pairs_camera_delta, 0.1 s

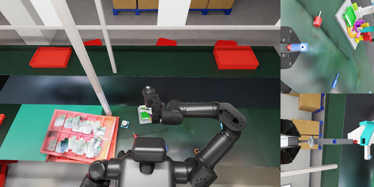R 51 -28 1019, -10 -48 87, -99 12 -5, 20. L -50 459 1204, 54 -13 83, 73 57 -38, 15. Camera 1319, -2 -53 -85

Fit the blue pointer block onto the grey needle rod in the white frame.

R: grip=-20 | L: position x=+0 y=-14 z=-22 rotation rx=+0.1 ry=+0.2 rz=+0.1 grip=-15
